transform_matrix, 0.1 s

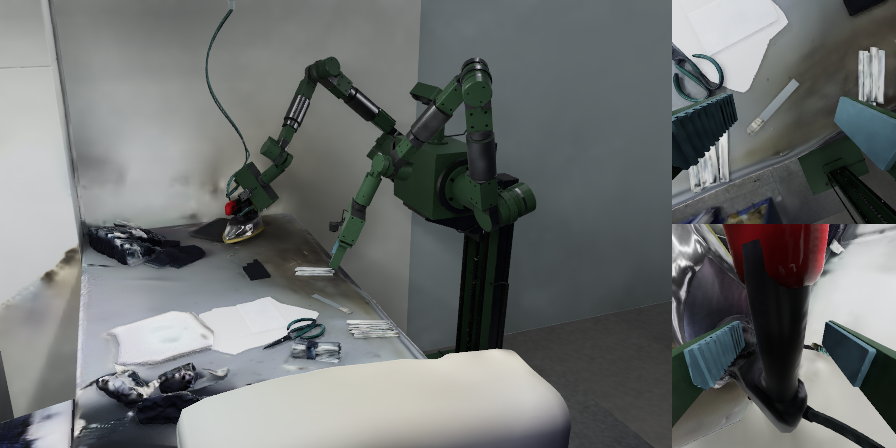R 563 -373 119, 48 -60 -64, 47 -44 76, 74. L 414 216 131, 37 -16 -92, -40 -92 0, 86. Camera 948 1674 793, -32 -88 -34, -94 34 0
right matrix: 0.743 0.471 0.475 0.563 0.665 -0.442 -0.602 -0.373 -0.074 0.763 -0.642 0.119; gripper: 0.074
left matrix: 0.840 -0.398 0.368 0.414 -0.364 -0.917 -0.161 0.216 0.402 0.002 -0.916 0.131; gripper: 0.086

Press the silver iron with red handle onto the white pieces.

right matrix: 0.750 0.466 0.470 0.564 0.658 -0.445 -0.607 -0.375 -0.074 0.765 -0.640 0.118; gripper: 0.046
left matrix: 0.839 -0.399 0.370 0.414 -0.361 -0.917 -0.169 0.231 0.406 0.008 -0.914 0.136
